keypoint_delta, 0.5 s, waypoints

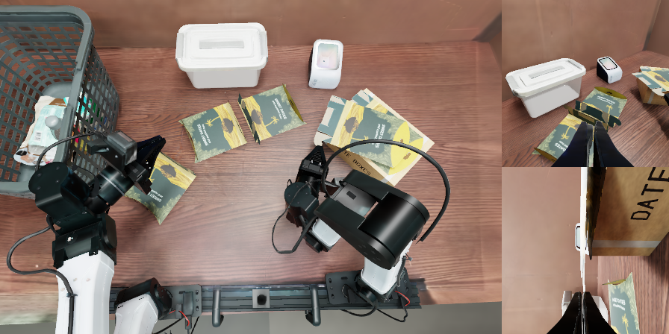R 175 696 287, 33 10 94, 0 99 -10, 1. L -179 526 233, 60 14 79, 80 -2 -60, 0. Camera 792, 0 94 33, 100 0 0

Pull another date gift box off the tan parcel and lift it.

R500489482448511511448502511
